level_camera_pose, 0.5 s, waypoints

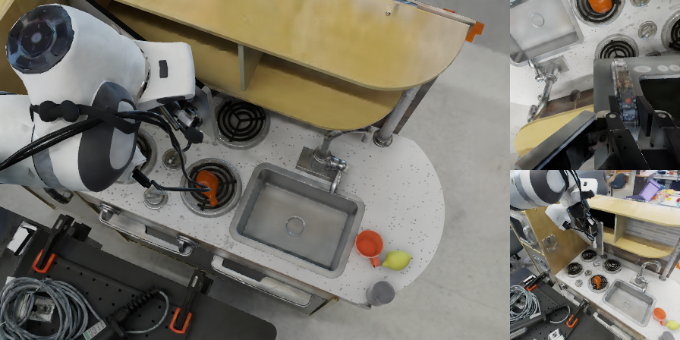R -111 721 361, 23 94 25, -73 0 68, 23. Camera 1081, 0 94 34, 100 0 0
R472680340523594525427500568023

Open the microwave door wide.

R453680328520597513449499586000
